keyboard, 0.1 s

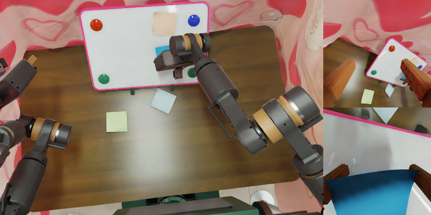R 26 1019 326, -30 95 9, -93 -27 -26, 69. L -351 760 244, 11 65 75, 82 -49 30, 53. Camera 1132, 0 98 17, 100 0 0

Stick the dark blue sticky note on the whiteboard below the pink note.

R> f1 w1 x11 L> x1
